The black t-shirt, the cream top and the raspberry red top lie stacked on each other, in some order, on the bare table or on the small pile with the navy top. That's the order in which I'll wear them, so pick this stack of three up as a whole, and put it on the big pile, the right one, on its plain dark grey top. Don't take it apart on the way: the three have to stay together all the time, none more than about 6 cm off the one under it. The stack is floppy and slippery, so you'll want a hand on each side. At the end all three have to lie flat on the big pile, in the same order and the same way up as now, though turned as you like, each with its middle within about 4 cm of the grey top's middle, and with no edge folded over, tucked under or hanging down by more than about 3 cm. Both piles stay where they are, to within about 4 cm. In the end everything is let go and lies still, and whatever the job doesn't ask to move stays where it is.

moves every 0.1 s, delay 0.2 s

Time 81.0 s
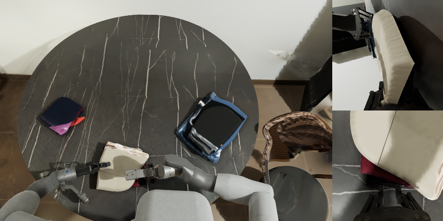C562 R483807329459590516484476596023e585735292 L444800338591526533472596502033e391718269

hold
hold
hold
hold
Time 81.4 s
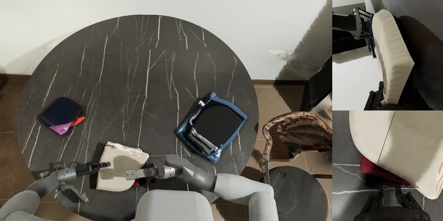C562 R483808329459590517485475596023e585735292 L444800338591526533472596502033e391718269

hold
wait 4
R504499500
R508499499
R510499499
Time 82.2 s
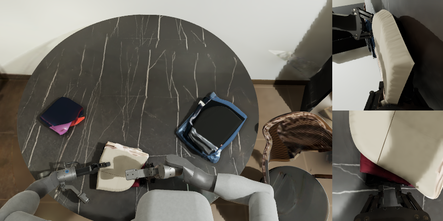C562 R484807329459590517485475596023e585735292 L444800338591526533472596502033e391718269

R509499499 L500500500499499500500
R507498499 L500499500498499501500
R506498499 L500498500
R505498499 L501498501499500500500
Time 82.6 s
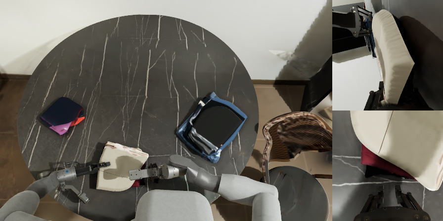C562 R487807329460590517485475596023e588734291 L444800338590526534472596501033e391718269

R505498499 L501497502497500501500
R504498499 L501496503495500501500
R503498500 L501494503495500501500
R502498500 L501495503496500501500
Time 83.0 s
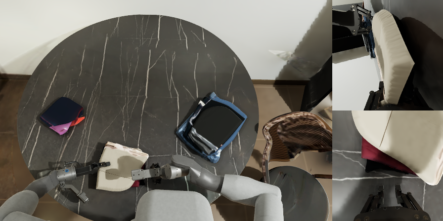C562 R489807329460590517485475596023e591734290 L444800338590528533471596498033e390716269

R501498500 L501495503497500501500
R501498499 L502495503497499501500
R500498499 L502495503497499500500
R500499499 L501495503497500500500
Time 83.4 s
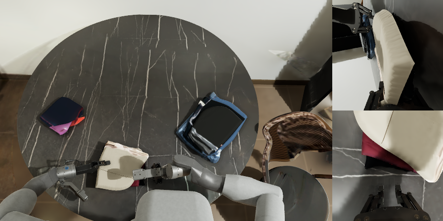C562 R491806329460590517485475596023e592734290 L444798338590532531469595492033e389714269

L501496503497500501500
L501495503497500501500
L501495503
L501495503498499500500
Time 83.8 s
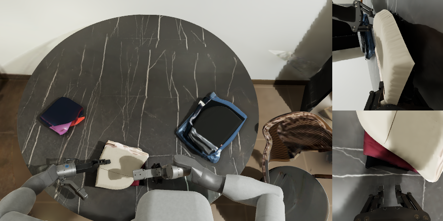C562 R491806329460590517485475596023e592733290 L444797339589535529468594487033e389712269

L502496503497499500500
L502495503497500500500
L502495503497500501500
L502495503497500501500
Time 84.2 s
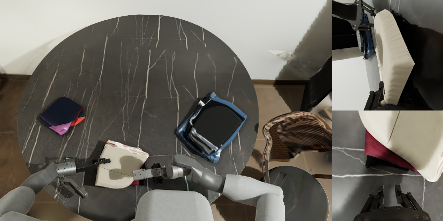C562 R491806329459590517485475596023e592733290 L444796339589536528467593484033e388711269

L501495502
L501497502
L501498501
L501498501
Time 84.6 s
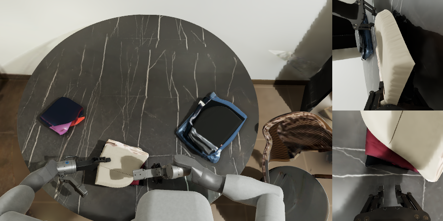C562 R491806329459590517485475596023e592733290 L444796340588538527466592481033e388710269

L501498501
L501498501
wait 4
R498502499497501496500
R497504497493502491500
R494504497493502490500
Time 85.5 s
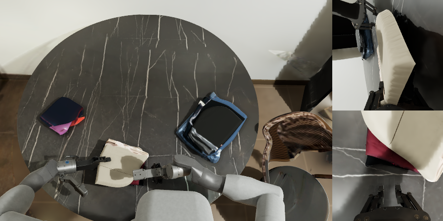C562 R491806329459590517485475596023e592733290 L444795340588538527466592481033e388710269

R495504499494502490500
R495506498493502490500
R495505499493502490500
R495505499494502490500
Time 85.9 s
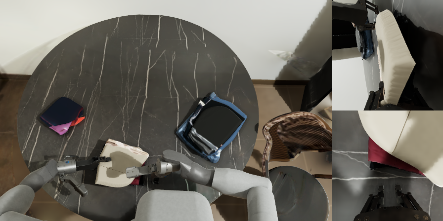C562 R489808326474596507485489598023e581730297 L444795340588538527466592481033e388710269

R494506500495502491500
R494506500497501495500
R495505502
R496503501
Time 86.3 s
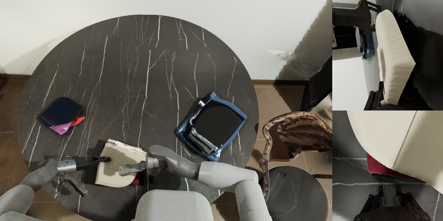C562 R487810325485599499487499599023e571727301 L444795340588538527466592481033e388710269

R496502500
R496502499
R495502500
R495501499
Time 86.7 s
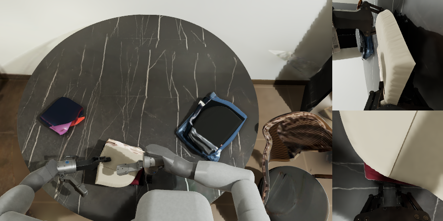C562 R485810326486599498487500599023e567727301 L444795340588538527466592481033e388710269

R495500499
R496500499
R497500499
R497500499
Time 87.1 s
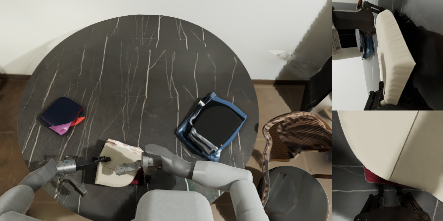C562 R484811326487599498488500599023e566727301 L444795341588538527466592481033e388710269

R497500499
R497500499
R497500499
R497500499
R498500499
R498499499
R498498499
R498496499
R497495499
R497495499
R497495499
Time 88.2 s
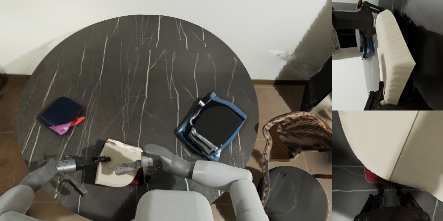C562 R484810326487599498488500599023e566726301 L444795341588538527466592481033e388710269

R497495499
R497494499
R496494500
R496494500
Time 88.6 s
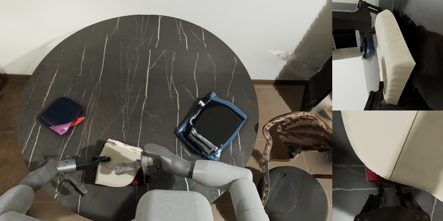C562 R483809326487599498488500599023e566726302 L444795341588538527466592481033e388710269

R496495500
R496495499
R496496499
R497498499
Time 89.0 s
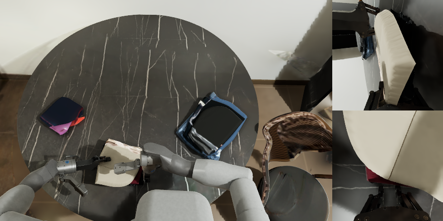C562 R483807326487599498488500599023e566725303 L444795340588538527466592481033e388710269

R497499499
R498499499
R498499499
R498499499
R498499500
hold
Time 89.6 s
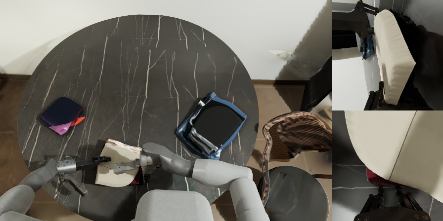C562 R483806326487599498488500599023e566725303 L444795340588538527466592481033e388710269

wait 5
R498500500
R498500500502500501500
R498500500503500501500
R498500500504499502500
R498500500505499503500
R497500500505499503500
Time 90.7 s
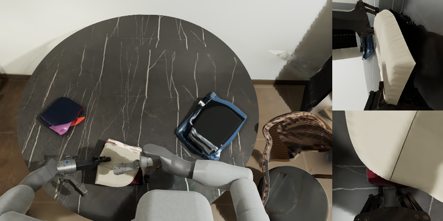C562 R482806326486599501488497599023e566725302 L444795340588538527466592481033e388710269

R497500500505499503500
R497500500506499503500
R497500500506498503500
R497500499505498503500
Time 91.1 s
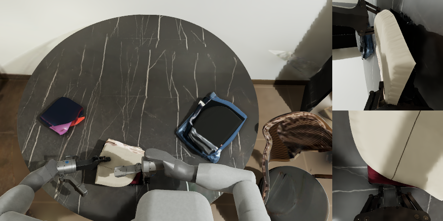C562 R482807326483598508487490599023e569728300 L444795341588538527466592481033e388710269

R498500499505499503500
R498500500505499503500
R499500500505499503500
R499500500506498503500
